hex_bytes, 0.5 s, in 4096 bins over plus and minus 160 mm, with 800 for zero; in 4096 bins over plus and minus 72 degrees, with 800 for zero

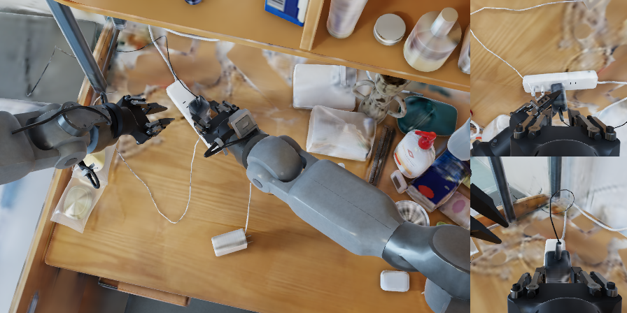R -74 1268 471, -49 66 57, 76 0 65, 38. L -135 1185 429, 51 77 37, -55 -4 83, 27. Camera 1332, 0 96 28, 100 0 0

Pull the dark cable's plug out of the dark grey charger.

800800800800800800FFF6C2808A257D7772779B3A
